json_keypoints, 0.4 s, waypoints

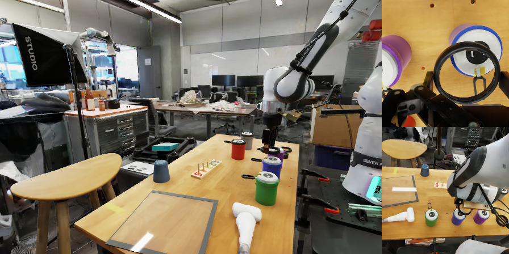R 334 -38 130, 0 1 -100, 15 99 1, 79. Camera 251 832 426, 46 -86 -23, -88 -48 -1
{"arm": {"points": [333.6, -38.2, 250.4, 326.4, -86.6, 130.1, 341.0, 11.6, 130.7]}}

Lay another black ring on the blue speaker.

{"arm": {"points": [319.8, -18.7, 243.5, 315.2, -48.2, 123.4, 325.4, 10.9, 123.5]}}
